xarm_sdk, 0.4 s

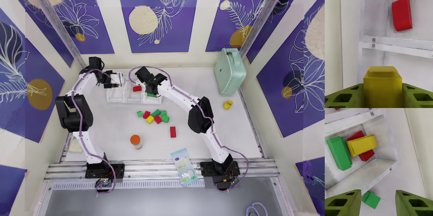R 465 38 158, 68 -2 -73, 67 -39 63, 31. L 515 279 139, 52 -33 -79, -84 -3 -54, 30. Camera -112 -8 853, 51 0 -86, -2 -100 -1
right.set_servo_cartesian([464.6, 37.9, 157.6, 139.0, -14.4, 72.0])
right.set_gripper_position(285)
left.set_servo_cartesian([515.4, 278.6, 139.3, -145.5, -17.1, -99.6])
left.set_gripper_position(278)

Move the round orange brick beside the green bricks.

right.set_servo_cartesian([449.0, -29.1, 173.3, 146.3, -20.0, 56.8])
right.set_gripper_position(575)
left.set_gripper_position(170)
